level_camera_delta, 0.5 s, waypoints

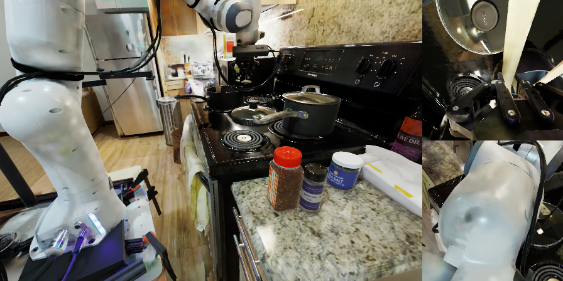R 144 138 889, 0 95 32, -100 -1 3, 20. Camera 354, -3 45 89, 100 6 0

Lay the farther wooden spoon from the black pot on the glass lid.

R536539411516498498480
